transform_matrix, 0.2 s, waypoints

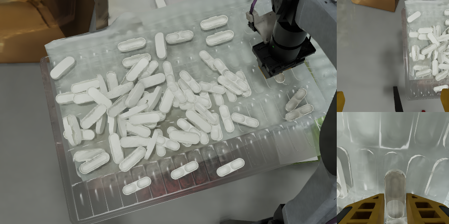R 331 -320 130, -6 -13 -99, 13 -98 12, 18. L 271 246 385, 46 -2 -89, -3 -100 1, 93. Camera 104 -12 783, 29 -8 -96, -27 -96 0
right matrix: 0.990 0.132 -0.057 0.331 0.124 -0.984 -0.127 -0.320 -0.073 0.118 -0.990 0.130; gripper: 0.018
left matrix: 0.888 -0.028 0.458 0.271 -0.020 -1.000 -0.023 0.246 0.459 0.011 -0.889 0.385; gripper: 0.093

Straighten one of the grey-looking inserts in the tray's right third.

right matrix: 0.998 0.030 -0.046 0.337 0.024 -0.991 -0.128 -0.318 -0.049 0.127 -0.991 0.116; gripper: 0.014
